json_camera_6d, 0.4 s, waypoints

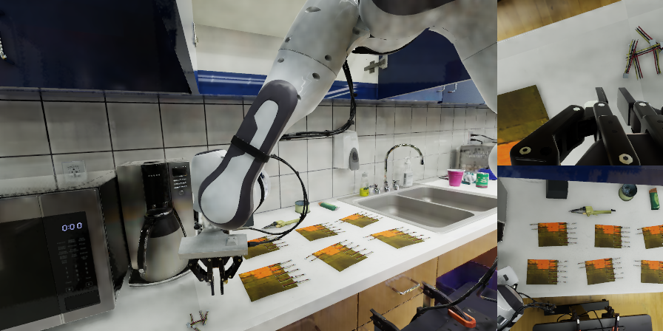R -78 308 505, 3 99 15, -99 4 -9, 18. Camera 424, -5 -99 -13
{"arm": {"position": [-0.078, 0.308, 0.505], "rotation": [0.097, 0.151, -0.984, -0.995, 0.044, -0.091], "gripper": 0.018}}

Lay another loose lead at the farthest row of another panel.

{"arm": {"position": [-0.097, 0.319, 0.493], "rotation": [-0.017, 0.130, -0.991, -0.999, 0.048, 0.024], "gripper": 0.017}}
